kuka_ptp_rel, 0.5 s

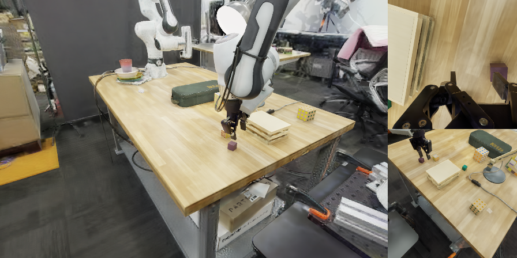R joints 36 29 -25 -136 -6 159 8, 485 33 57, -1 -26 -97, -16 95 -25, 57. Camera 16 563 460, 72 -50 -49, -58 -82 -1

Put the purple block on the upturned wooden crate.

PTP_REL {A1 -11.35, A2 -0.18, A3 11.05, A4 -0.32, A5 7.21, A6 2.12, A7 -10.60}
GRIP(57.5)
